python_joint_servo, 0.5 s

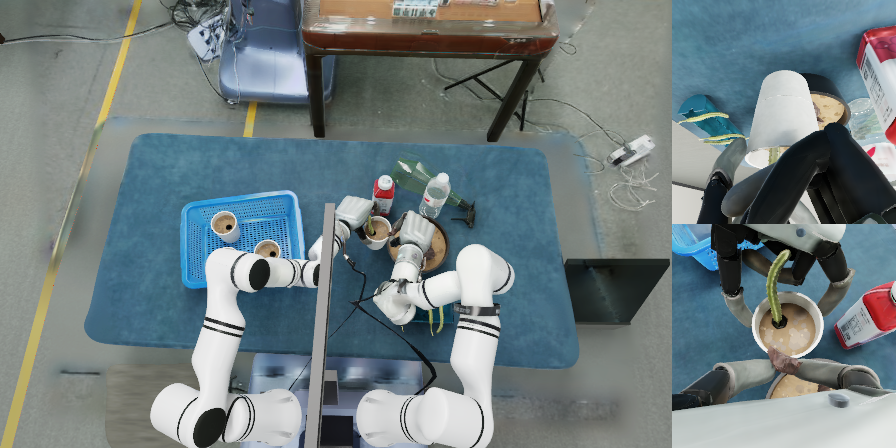R joints 80 -77 18 -115 27 91 -25, 447 -163 191, 23 49 -84, 91 -42 0, 13, tips -4 101 111, -18 110 144, -21 81 87, -36 80 73, -52 81 66. L joints -107 -91 4 -77 -3 41 13, 474 -105 159, -16 -59 -79, 96 -27 1, 70, tips 5 79 136, 17 139 148, 23 71 93, 31 80 72, 46 87 62. Camera 16 -29 1314, 38 2 -93, 1 -100 -2
right.servo_j([1.394, -1.338, 0.312, -2.006, 0.470, 1.585, -0.438])
right.gripper.move(0.013)
right.move_thumb(-0.004, 0.101, 0.111)
right.move_index(-0.018, 0.110, 0.144)
right.move_middle(-0.021, 0.081, 0.087)
right.move_ring(-0.036, 0.080, 0.073)
right.move_little(-0.052, 0.081, 0.066)
left.servo_j([-1.873, -1.587, 0.063, -1.345, -0.058, 0.713, 0.228])
left.gripper.move(0.070)
left.move_thumb(0.005, 0.079, 0.136)
left.move_index(0.017, 0.139, 0.148)
left.move_middle(0.023, 0.071, 0.093)
left.move_ring(0.031, 0.080, 0.072)
left.move_little(0.046, 0.087, 0.062)

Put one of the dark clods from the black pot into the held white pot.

right.servo_j([1.449, -1.448, 0.336, -1.879, 0.493, 1.595, -0.448])
right.gripper.move(0.000)
left.servo_j([-1.898, -1.606, 0.063, -1.317, -0.097, 0.702, 0.240])
left.gripper.move(0.045)
left.move_thumb(0.005, 0.078, 0.137)
